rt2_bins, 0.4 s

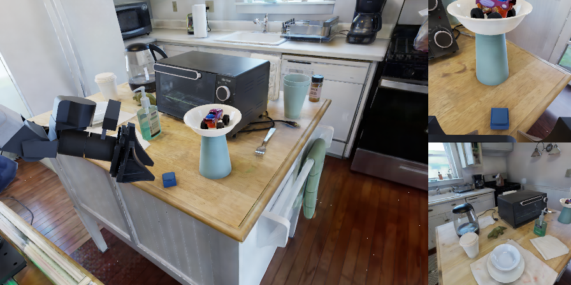R 308 -164 50, 65 -63 -42, -70 -71 -1, 54. Camera 7 -555 423, 70 46 -54, 52 -85 -5

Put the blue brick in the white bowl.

0 128 128 130 129 127 127 70
